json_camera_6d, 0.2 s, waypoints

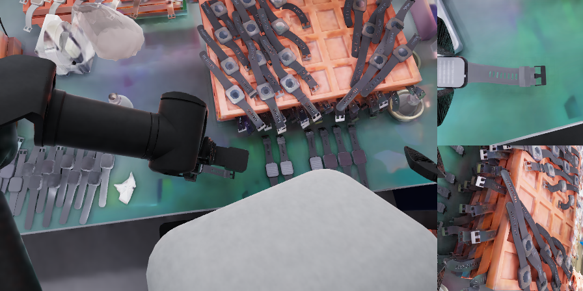R 453 -22 668, -40 -55 73, 87 -47 12, 92. L -64 56 818, 1 24 97, -19 95 -23, 38. Camera 886, 0 -25 -97
{"right": {"position": [0.453, -0.022, 0.668], "rotation": [-0.275, -0.690, -0.670, 0.874, -0.469, 0.124], "gripper": 0.092}, "left": {"position": [-0.064, 0.056, 0.818], "rotation": [0.981, 0.184, -0.053, -0.192, 0.953, -0.235], "gripper": 0.038}}

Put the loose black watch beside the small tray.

{"right": {"position": [0.453, -0.022, 0.668], "rotation": [-0.275, -0.690, -0.670, 0.874, -0.469, 0.124], "gripper": 0.092}, "left": {"position": [-0.055, 0.062, 0.818], "rotation": [0.949, 0.304, -0.079, -0.315, 0.919, -0.237], "gripper": 0.020}}
